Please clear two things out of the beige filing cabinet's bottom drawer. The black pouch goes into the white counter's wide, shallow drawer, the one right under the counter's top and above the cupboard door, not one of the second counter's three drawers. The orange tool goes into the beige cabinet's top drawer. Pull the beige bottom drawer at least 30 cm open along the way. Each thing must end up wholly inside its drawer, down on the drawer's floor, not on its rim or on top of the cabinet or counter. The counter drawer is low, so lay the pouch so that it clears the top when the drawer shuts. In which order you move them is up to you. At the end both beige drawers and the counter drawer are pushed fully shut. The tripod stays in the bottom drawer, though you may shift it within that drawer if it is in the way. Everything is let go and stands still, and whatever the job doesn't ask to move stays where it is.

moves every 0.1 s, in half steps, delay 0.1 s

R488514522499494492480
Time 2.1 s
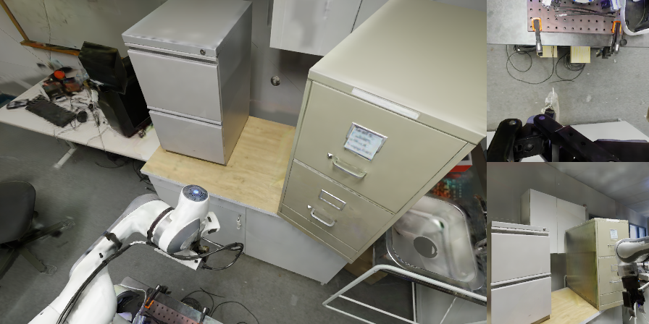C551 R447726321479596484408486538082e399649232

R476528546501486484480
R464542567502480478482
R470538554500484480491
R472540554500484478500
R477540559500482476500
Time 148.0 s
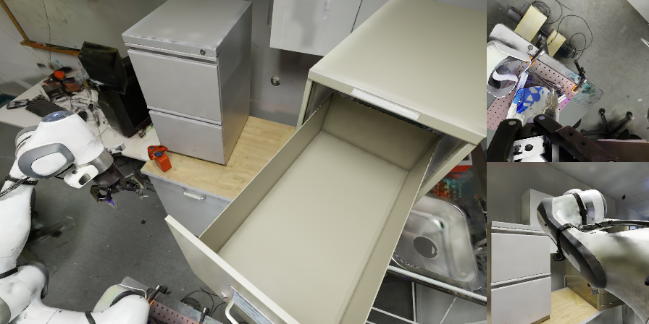C551 R403687354522596485594483529082e341688284

R488532567497500518500
R491534576501498518500
R491538586503496519500
R497532573502498514500
R499532575503496515500
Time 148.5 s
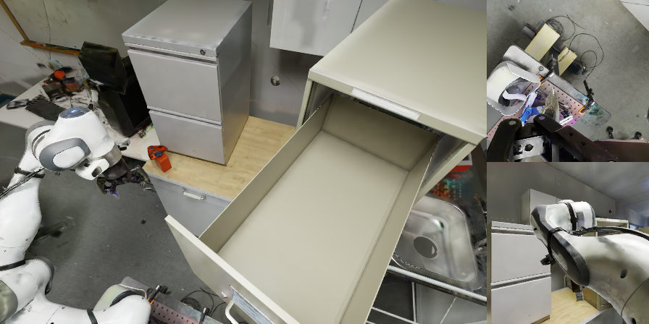C551 R400694367513598488594491532082e343687288

R498536581505494517500
R497540589509492518500
R499534573505494515500
R503536574507494516500
R502538580509492518500
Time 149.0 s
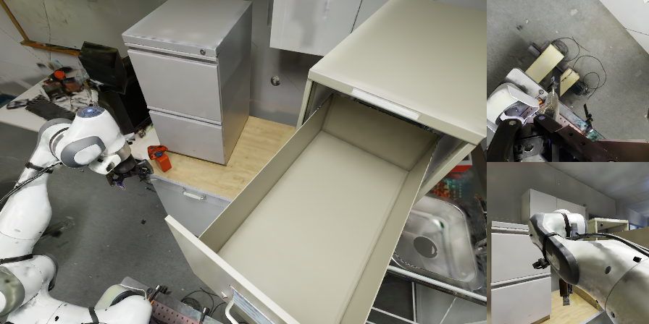C551 R398701381506600496593496537082e345686292

R503544588511490520500
R506540572507492517500
R508542572507490517500
R509544577511486518500
R508548585513482519500
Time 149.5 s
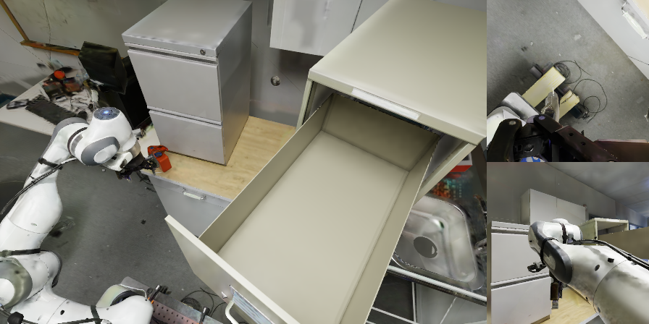C551 R398707395498600505591500542082e348685296

R510542569509486518500
R512544569511484518500
R511546575513482519500
R512550583517480519500
R511544567513484517500
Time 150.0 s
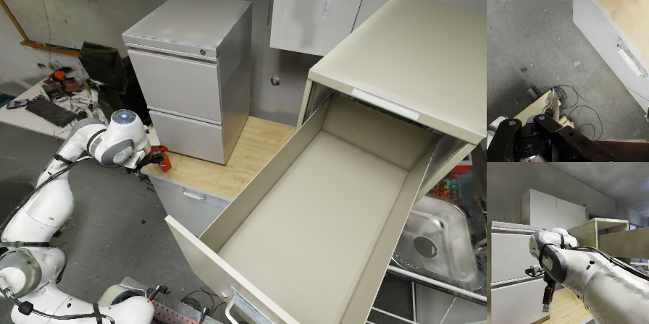C551 R398714409489598515586502550082e351685300

R513546567513482519500
R514546571515480519500
R514550582519478520500
R513542567515482517500
R512544569515482517500
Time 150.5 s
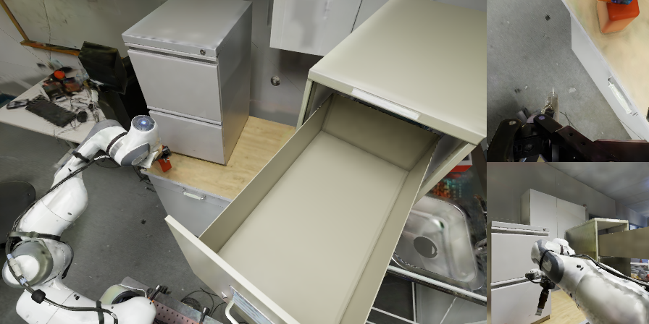C551 R400722423479595525581502559082e355685305

R509542575517480519500
R510544583519478520500
R510538571515480517500
R511534565514482515500
R506526558512484512500
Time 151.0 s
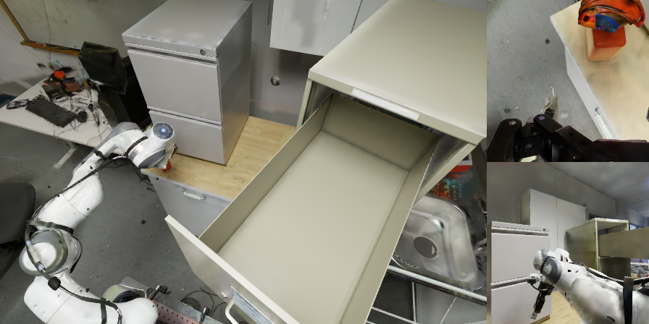C551 R402730435469589533575501567082e360687312

R501522553510486512500
R500520547508486512500
R501518539506488511500
R502516533507490509500
R501512529505490509500
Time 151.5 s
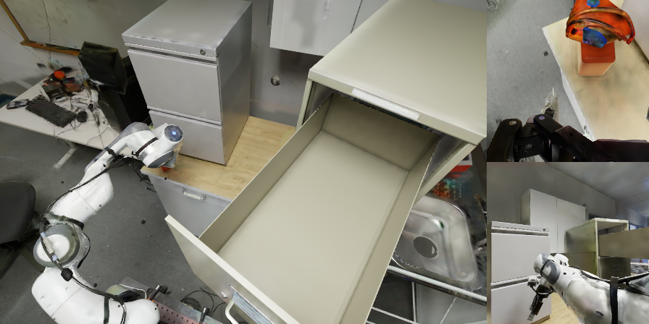C551 R403734443463585537571500571082e364688316

R499512526505490509500
R500512524505490509500
R502512525505492507500
R502510521503492507500
R501508516503494507500
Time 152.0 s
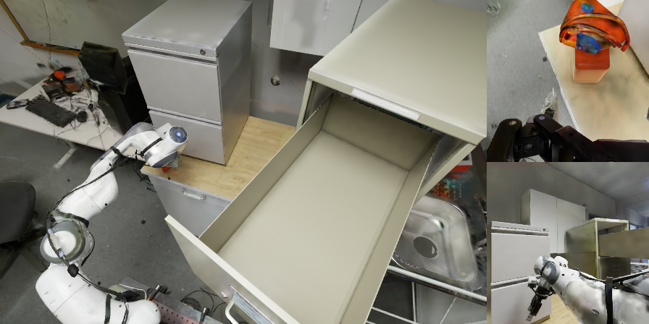C551 R403735447461583539569499573082e366688319

R500506512501494506500
R499504508501494506500
R499504508499494506500
R499504506499496506500
R501504504
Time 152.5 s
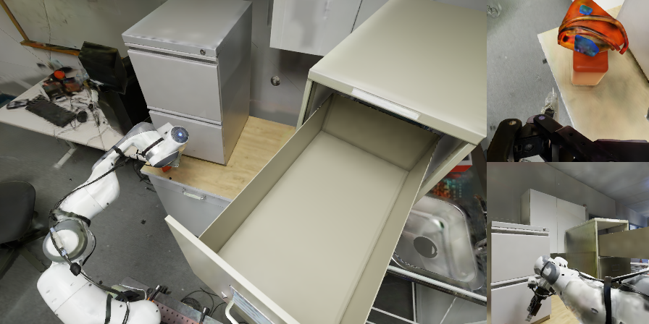C551 R403736448459583539568499574082e368688319

hold
hold
hold
R499502496
R499504496
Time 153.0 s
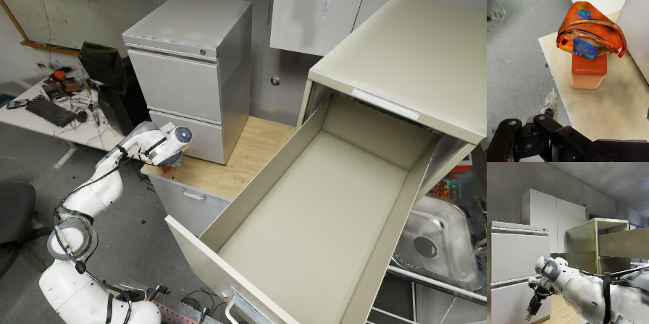C551 R403736449456581539567501574082e370687320

R501504496
R501504496
R501504496
R501502496
hold
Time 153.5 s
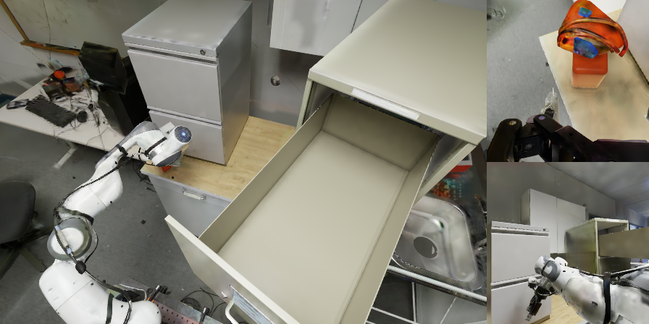C551 R403736449457582538567501575082e370687320

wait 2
R486522510
R474544522500504498500
R467570529
R467588537502506498500
R470590542502506498500
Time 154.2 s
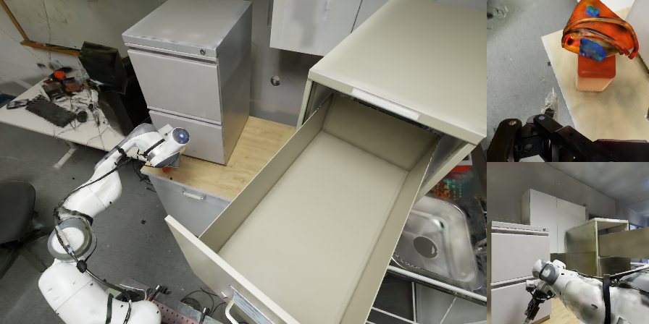C551 R399741450456582537566501575082e369689320

R476586543502506498500
R478570545503506496500
R480556547503506496500
R489536541502506498500
R491532541
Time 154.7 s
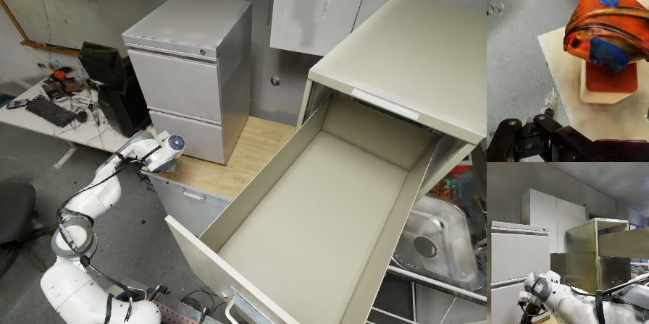C551 R392755454458583537567501575082e366695322

R493530539
R493530539
R498524534
R498524532
R500522533
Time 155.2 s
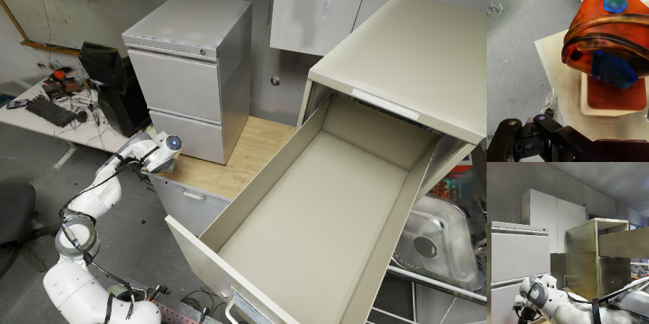C551 R389758457458583537567501575082e366698323

R498522532
R499524530
R499524530
R499526530
R503522527
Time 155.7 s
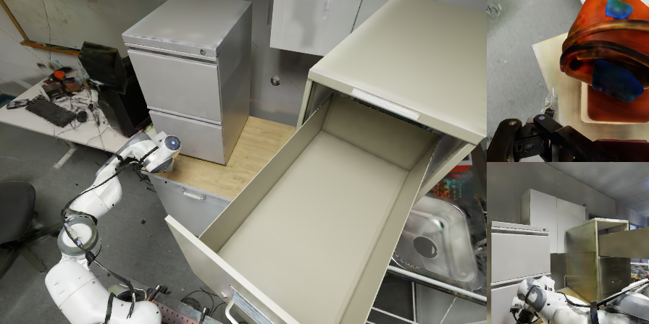C551 R387761459458583537567501574082e367699324

R506518525
R508514522
R508510522
R509510520
R509510520
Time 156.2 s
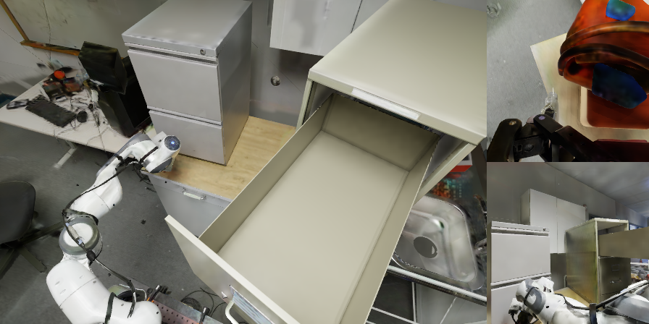C551 R387762460458583537567501574082e367701325

R507512516
R506510511
R503504507
hold
R500494500
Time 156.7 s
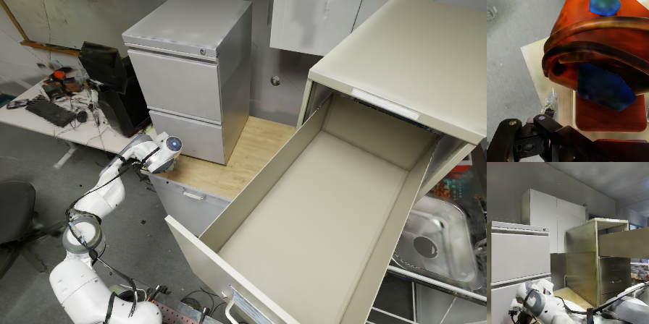C551 R388764463458582539568500573082e368703326

R500494498
R501494496
R501496496
R501496496
R499498496
R499498496
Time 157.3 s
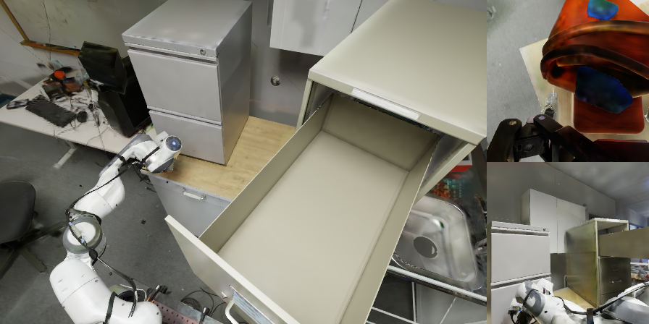C551 R388763463459582539568500573082e368703326

R499500496
R499500496
R499500496500498500460
R499500496500498500460
R499500496500498500460
R499500496500498500460
R499500496500498500460
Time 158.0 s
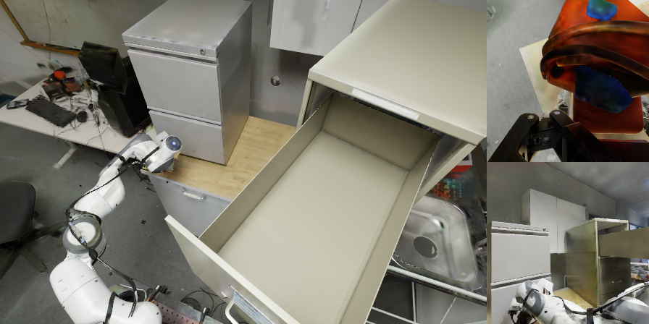C551 R388763463459582539568500573060e368703326

R499500496500498500460
R499500496500498500460
R499500496500498500460
R499500496
R499500496
R499500496
hold
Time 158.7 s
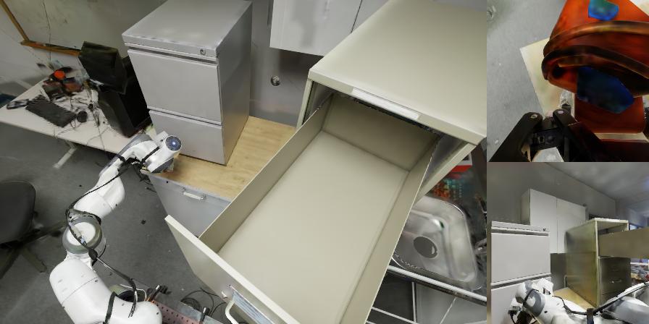C551 R388763463459582539568500573057e368703326

R499476496
R500454498
R503406494502496500490
R505360493504492499490
R514336480511480498490
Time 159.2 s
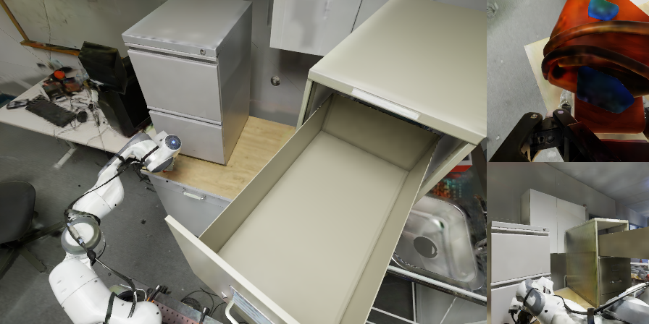C551 R388760462459583537567499574057e368702326

R518330469516468499490
R523352459521458498490
R527380452523454498490
R527404452523452496490
R525418452523450496490
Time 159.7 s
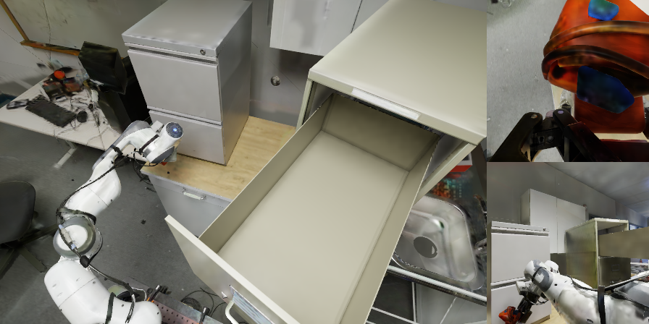C551 R392739455455582535548489587057e370693323

R522424453523450494490
R522422455523450494490
R524420457523450494490
R525418460523450494490
R527418460525450494490
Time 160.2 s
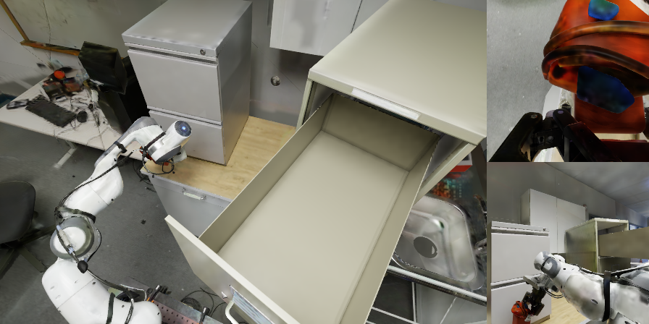C551 R397731445449581530517476596057e372687321

R527420462525450494490
R527420462523450494490
R527422462523450494490
R527420462523450494490
R527420464524450492490
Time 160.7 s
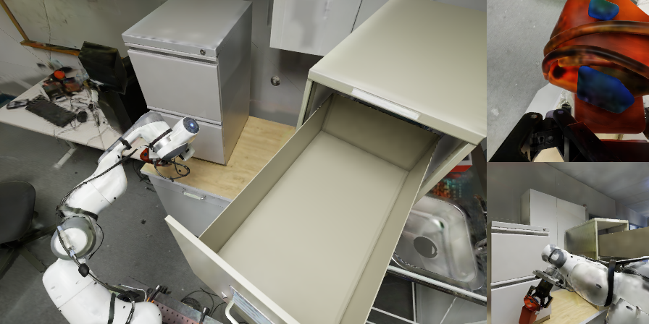C551 R401723436444580523484462591057e377682320

R529418464522450492490
R529418464522450490490
R531416463522450488490
R533414461520450487490
R536412460521450485490
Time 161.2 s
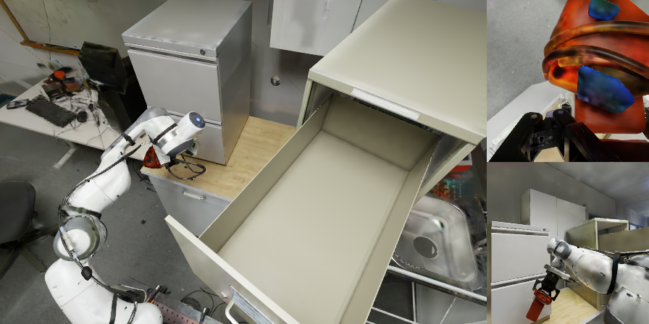C551 R406715428442580516455452575057e381678320

R538412458521448485490
R540410456519448483490
R541408452519450483490
R543406449518450481490e553462485
R546404447518450479490
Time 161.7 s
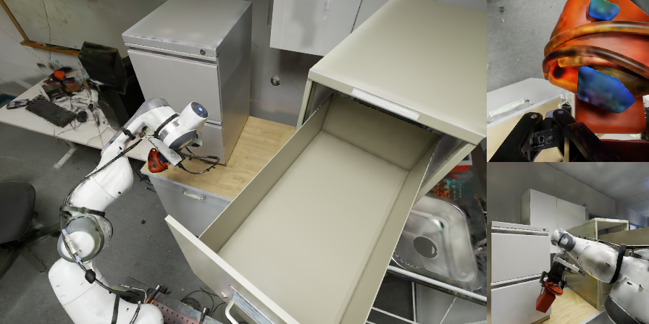C551 R412705418444583507430449550057e387674319

R546400443518450477490
R549396442518452477490
R551392438517452474490
R556390435517452473490
R558388433516454468490
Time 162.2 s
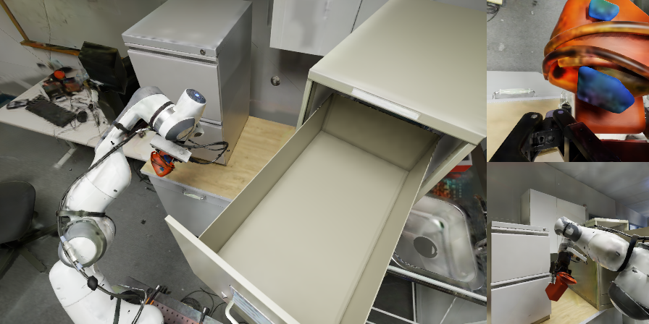C551 R419693407453588500414453519057e392668316

R561386429516454466490
R564382426516456464490
R566380424515456462490
R568376423515458460490
R569374421513458458490
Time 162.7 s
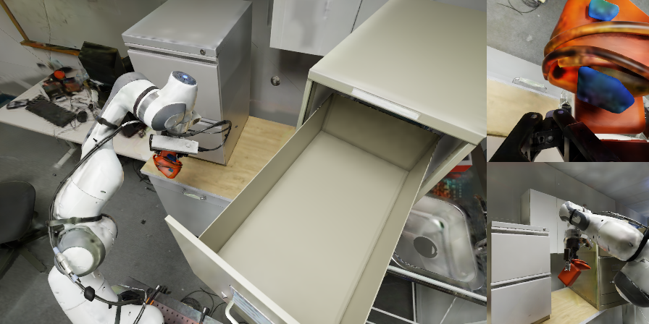C551 R429676393468595497406468488057e397663311

R571370419514460454490
R571368417515462452490
R573366417515464450490
R569364417513466447490
R567364416514468446490
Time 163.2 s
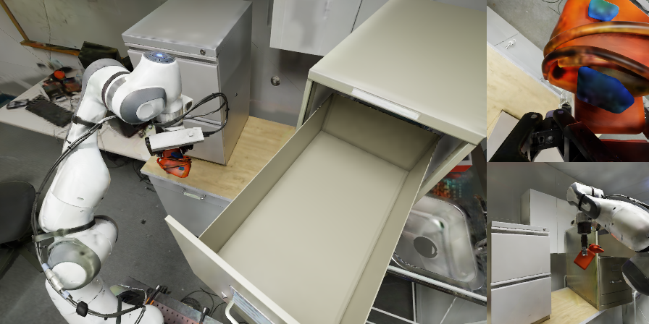C551 R441657377490599499408490462057e399657304

R567362418514468444490
R550394448512478455490
R536426480510488465490
R526454504508496475490
R524468514506500477490
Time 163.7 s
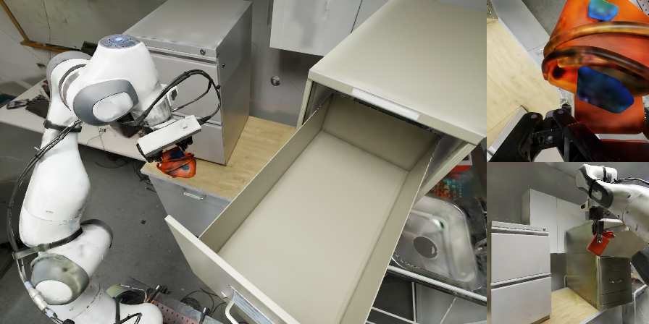C551 R448641363507600504415508447057e399654298

R522470516506502479490
R522470516506502479490
R516474513505502483490
R511480508502502486490
R508488503501502492490
